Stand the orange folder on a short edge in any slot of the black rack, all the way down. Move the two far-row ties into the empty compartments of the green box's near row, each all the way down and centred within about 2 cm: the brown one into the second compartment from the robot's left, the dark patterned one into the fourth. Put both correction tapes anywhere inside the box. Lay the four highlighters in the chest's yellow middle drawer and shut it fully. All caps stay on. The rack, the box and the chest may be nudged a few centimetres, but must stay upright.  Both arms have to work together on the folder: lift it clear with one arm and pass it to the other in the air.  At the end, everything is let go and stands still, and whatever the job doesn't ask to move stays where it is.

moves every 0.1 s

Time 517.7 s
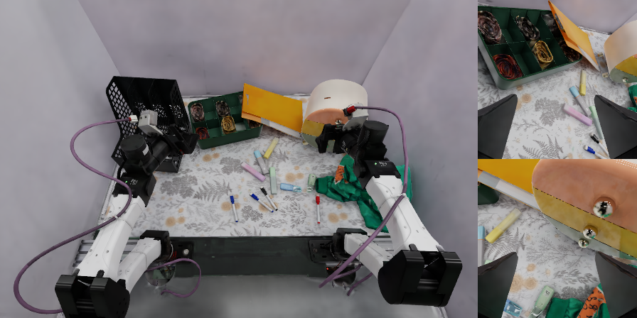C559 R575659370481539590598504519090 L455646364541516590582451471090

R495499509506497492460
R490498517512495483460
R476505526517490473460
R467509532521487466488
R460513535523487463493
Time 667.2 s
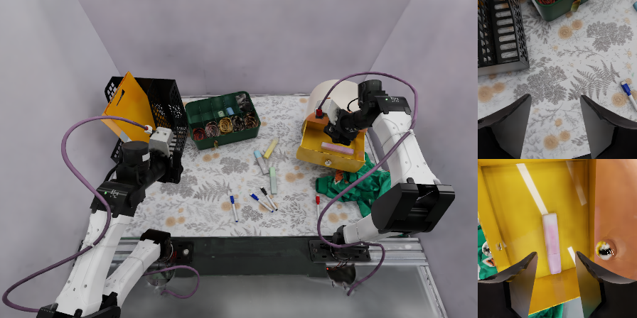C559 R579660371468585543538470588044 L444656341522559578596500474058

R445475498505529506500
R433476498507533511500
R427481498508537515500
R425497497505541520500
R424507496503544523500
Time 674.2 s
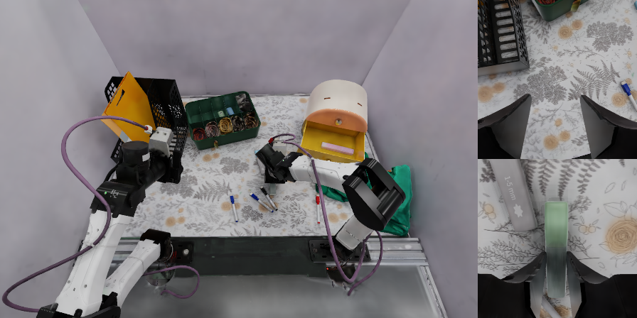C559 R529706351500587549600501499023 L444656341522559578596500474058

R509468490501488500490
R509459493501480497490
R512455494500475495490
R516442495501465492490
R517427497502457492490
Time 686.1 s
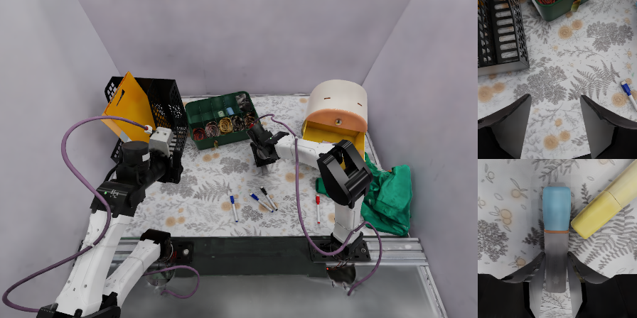C559 R520706370492589545595494529024 L444656341522559578596500474058

R513429503505475493490
R516417508506469492490
R522404509507462491490
R528397508507458489490
R536398503507455489490
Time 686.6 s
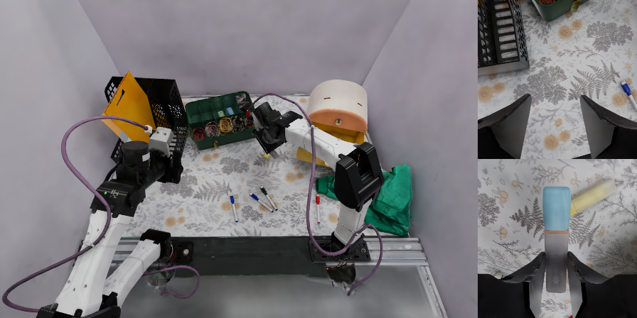C559 R525686375488589545582483555024 L444656341522559578596500474058

R542402498507454490490
R554417489504456492490
R562428482502457494490
R569445476500462498490
R571458471499465501490
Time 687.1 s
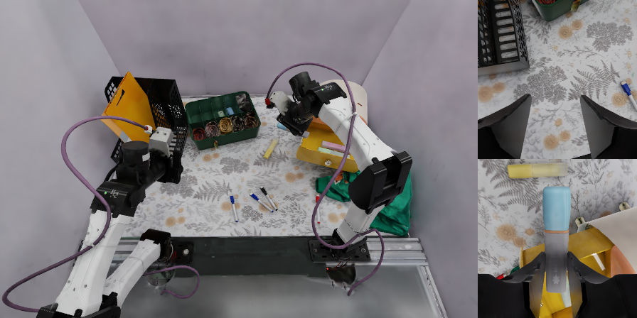C559 R549661378479590538548476584024 L444656341522559578596500474058

R570471470499471505490
R568479471499475509490
R557486477501480510490
R547492481502484511490
R532497486503488510490
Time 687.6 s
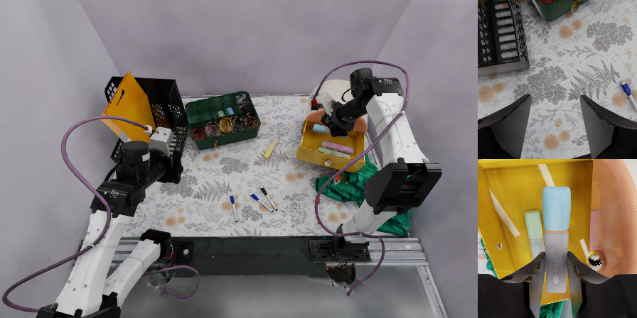C559 R578659374470591530538482591024 L444656341522559578596500474058

R524500489504491509490
R510508494505492507490
R501515499507493506490
R493523501508494505490
R491524503509495505490
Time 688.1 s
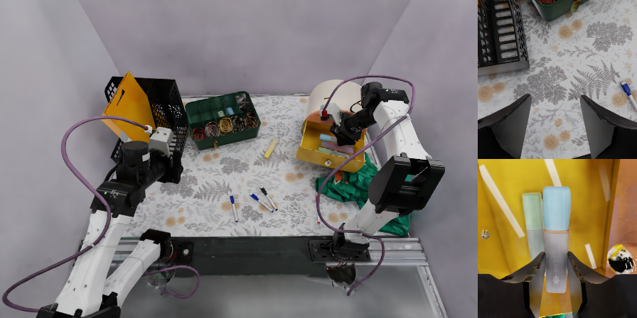C559 R586669371465590525535488593024 L444656341522559578596500474058

R490516499509495505490
R490507497508496505490
R491493499509496504514
R491487499509496504514
R491487499507496504513
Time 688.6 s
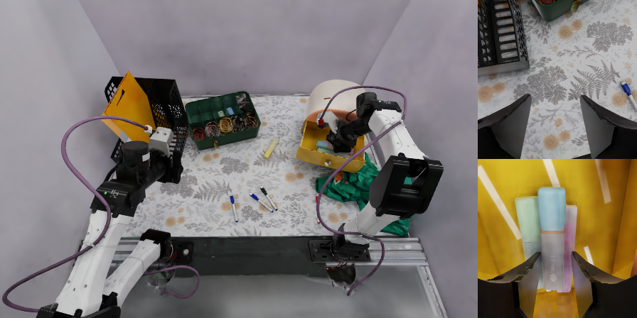C559 R586678371465590526534486593036 L444656341522559578596500474058

R491489495505497505500
R491490495504497505500
R491490494504497505500
R491490495503497505500
R493490497503498503500
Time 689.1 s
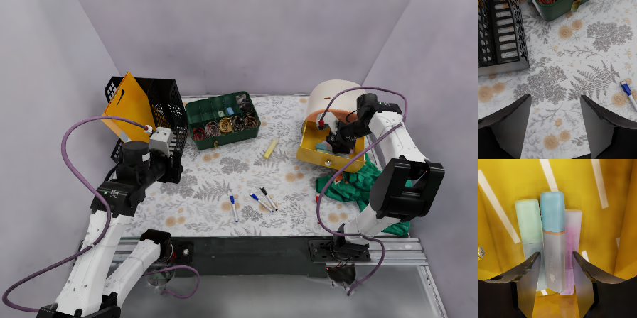C559 R584677370461588527532485593037 L444656341522559578596500474058

R496491499502499502500
R499494499
R500497499
hold
R502499501
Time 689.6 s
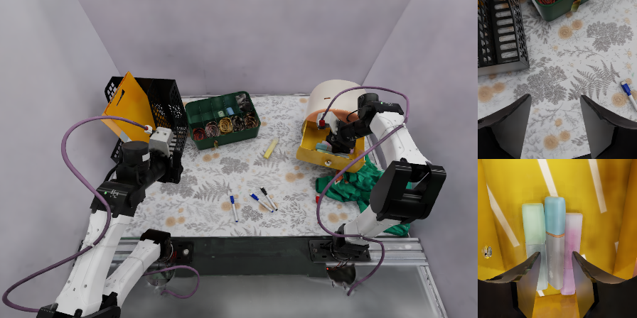C559 R583676369459587528532485594037 L444656341522559578596500474058

R502499501
R502499502
R502499502
R502499502
R502499502
R502499502
R502499502
R502499501
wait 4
R499488493497500500500
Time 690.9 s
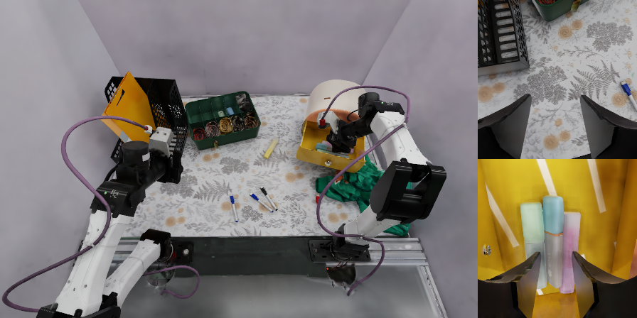C559 R583675369459587528532484593037 L444656341522559578596500474058

R498475486493500500500
R500457493495504499508
R501450500497508497508
R487465503494518495506
R473482503491527494500
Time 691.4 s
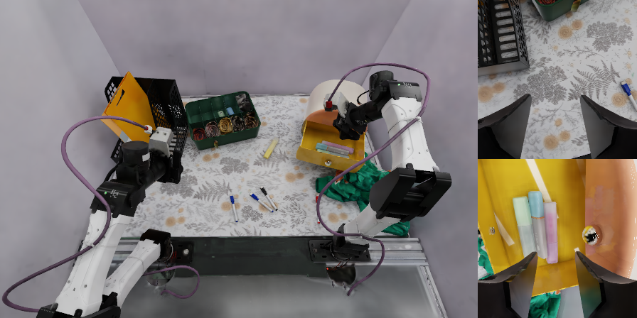C559 R583656372466587536538478590044 L444656341522559578596500474058

R451496507490535495500
R441499515493541497500
R438502525498548500500
R437505532503553503500
R442513534506555507500
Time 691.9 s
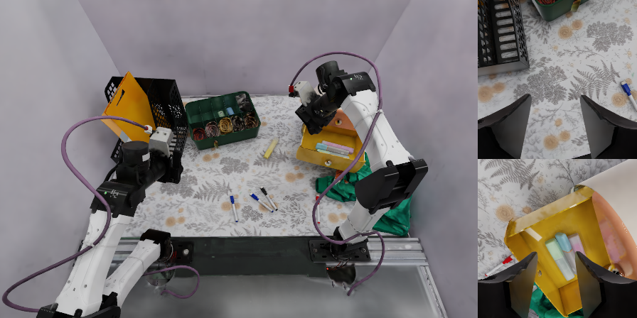C559 R557654376483591539570483570044 L444656341522559578596500474058

R446519535507555509500
R455528534507555511500
R461532534508554512500
R466540532508554512500
R469544529508553512500
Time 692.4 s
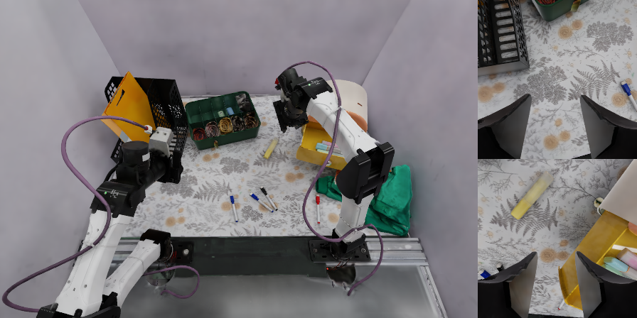C559 R541665384500589546598490519044 L444656341522559578596500474058

R473551526508552512500
R477559523507552512500
R481561519507548510500
R483560518507545509500
R487550512506534505500
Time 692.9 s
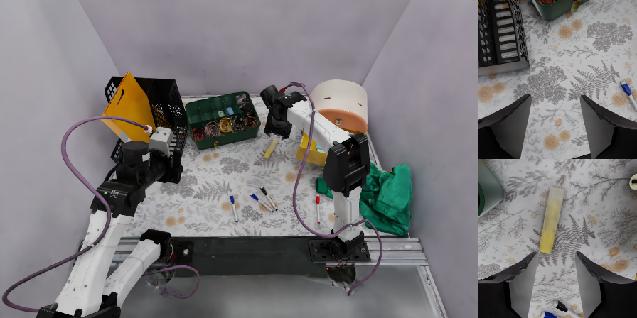C559 R533684389514588544594501466044 L444656341522559578596500474058

R491541507504525502500
R496528504504515500500
R499518503504509499500
R501514503503505497500
R501510503503504497500
